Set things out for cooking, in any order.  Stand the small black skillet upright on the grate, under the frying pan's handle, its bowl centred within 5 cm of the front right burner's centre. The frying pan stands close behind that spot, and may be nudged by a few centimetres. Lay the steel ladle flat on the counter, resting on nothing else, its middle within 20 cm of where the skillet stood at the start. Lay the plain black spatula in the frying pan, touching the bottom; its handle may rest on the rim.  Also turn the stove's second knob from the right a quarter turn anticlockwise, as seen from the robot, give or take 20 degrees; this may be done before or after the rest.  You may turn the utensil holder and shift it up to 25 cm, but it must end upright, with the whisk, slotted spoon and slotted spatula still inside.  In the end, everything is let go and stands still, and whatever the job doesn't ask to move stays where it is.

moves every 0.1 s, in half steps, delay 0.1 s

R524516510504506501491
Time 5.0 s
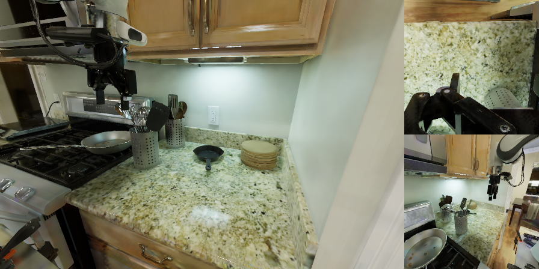C519 R438524364489599498408491538088e398434258

R548530521510512501491
R571544530514516502494
R582552535516520502492
R586554536516520502492
R583554538516520502494
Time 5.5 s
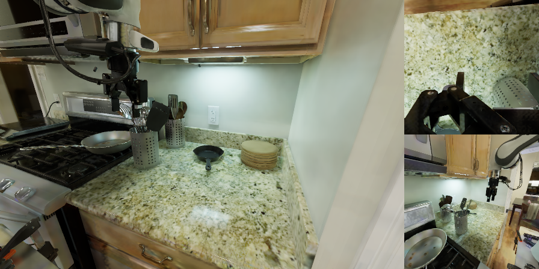C519 R448530368489599505412488546070e401432262

R583554540516518502492
R585552540518518503492
R585552540518518501492
R587552539518518501492
R587552539516518500492
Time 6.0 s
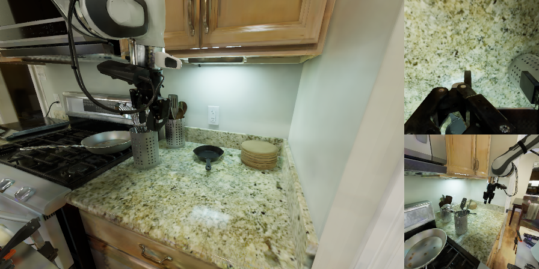C519 R461539374489598516418482554061e406430271

R587550539516518500494
R591550542516520500492
R594548545516520500492
R595548547516518500494
R595548547515518500492
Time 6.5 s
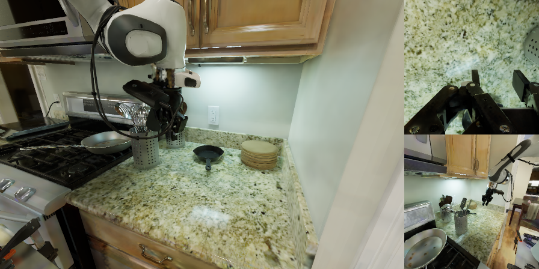C519 R475549379491596527426475563046e413430283

R595550549515518500492
R594550551515518498494
R596550553515516498492
R595552555515516498492
R595552555515516498494
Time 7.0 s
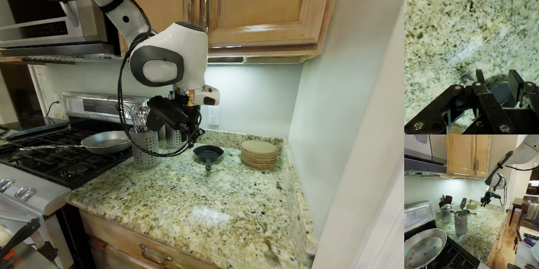C519 R491558386494592539435467569029e421433299

R594554561514516495495
R591556564514516495495
R590556568512516495500
R582556577511514497500
R574556583511512497500
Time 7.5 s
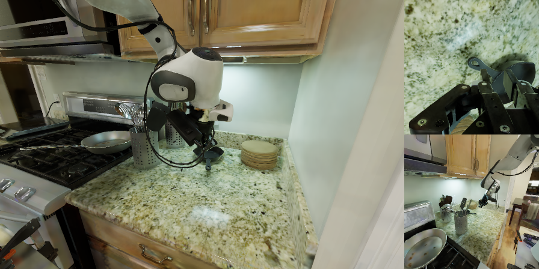C519 R502567395498589546442461572024e428439313

R568554588509512496500
R563554592509510496500
R558552595509510496500
R553550592509508496500
R546538572507508496500
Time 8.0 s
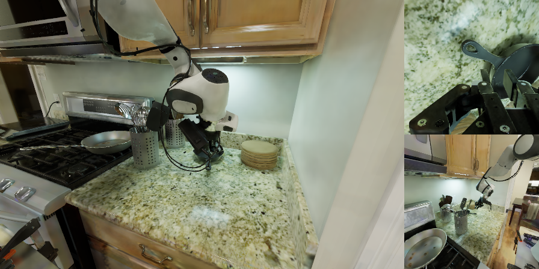C519 R510577410500586550448457574024e435449326

R542532562505506495500
R540524555505506495500
R536518553505506495500
R533516548507506496500
R530514543505506497500
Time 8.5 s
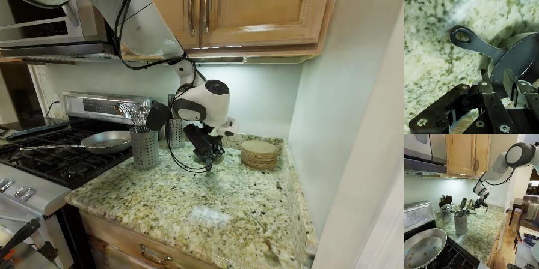C519 R513583419502585552449456574024e439456333

R528512536505506497500
R527510532505506497500
R525508531505508497500
R524508529505508497500
R524508529505506497500
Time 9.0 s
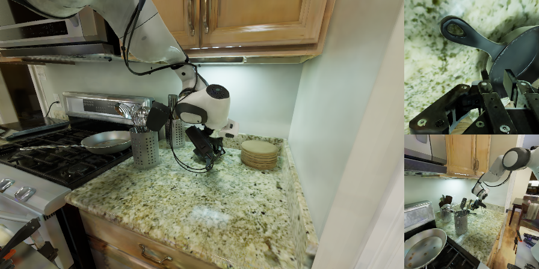C519 R515585423503585553449456574024e440459336

R521504524504506499500
R520502518504506499500
R519498513502506499500
R517496513502506499500
R515496512
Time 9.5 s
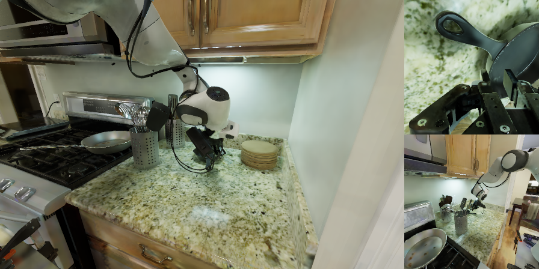C519 R515586424503585553450455574024e441461337

R516496510
R512498509
R509500506
R505502503
hold
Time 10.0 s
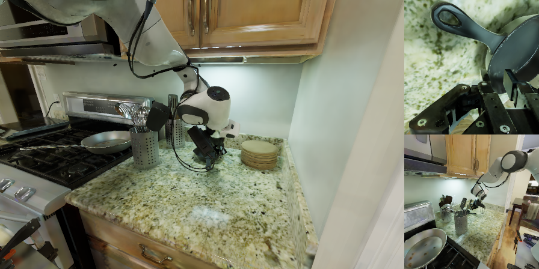C519 R517586426505584554451455575024e442462337

hold
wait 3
R503518513
R507532522
R511544530
R512544528
